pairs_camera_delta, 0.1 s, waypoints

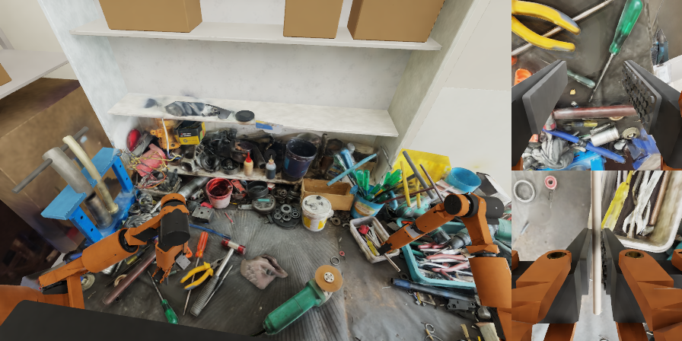R 429 267 818, -9 58 81, 91 -29 31, 8. L -253 310 734, -23 74 64, -49 48 -73, 49. Base. Head 8 44. Camera 874, 0 -72 -69

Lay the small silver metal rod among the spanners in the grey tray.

R: position x=+30 y=-51 z=+55 rotation rx=+0.4 ry=+6.1 rz=+5.9 grip=-8 | L: position x=+0 y=+1 z=+0 rotation rx=-0.1 ry=+0.1 rz=-0.1 grip=-1 | base forward=+0 left=+0 turn_left=+0.0 | head pan=-0.2 tilt=-0.4
